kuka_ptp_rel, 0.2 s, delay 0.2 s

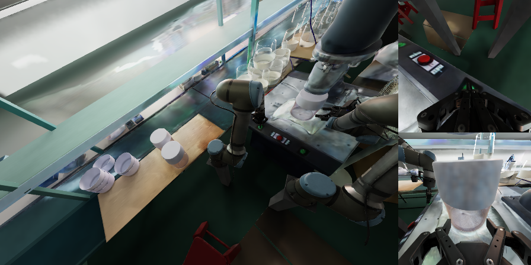R joints -100 -123 -116 -6 150 -62, 592 -282 108, 38 82 -43, 91 -42 0, 88. L joints -91 -114 -114 -62 76 173, 437 69 -19, -36 -22 -91, -16 97 -18, 0. Camera -327 -4 966, 41 47 -79, 48 -84 -25

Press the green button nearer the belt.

L: PTP_REL {A1 -2.03, A2 3.38, A3 -1.50, A4 -1.38, A5 -0.68, A6 -2.00}
L: GRIP(0.5)
